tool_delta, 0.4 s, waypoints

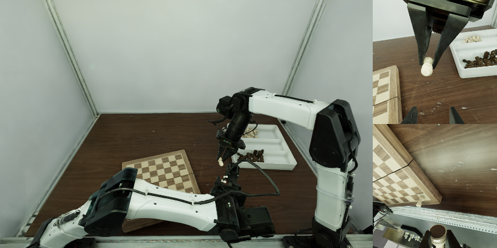R 123 511 429, -38 87 -31, 91 30 -27, 17. L 122 524 345, 8 24 97, 99 11 -11, 34. Camera 656, 0 63 78, 100 1 0

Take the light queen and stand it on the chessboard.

R499504510498498503485 L510490505505505503499
